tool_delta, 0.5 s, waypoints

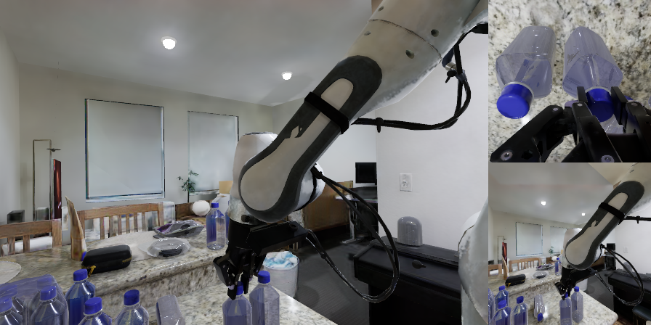R -19 275 527, -14 98 16, -75 0 -66, 30. Camera 444, 0 -1 100, 100 2 0

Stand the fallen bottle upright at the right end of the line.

R494502503500502499532
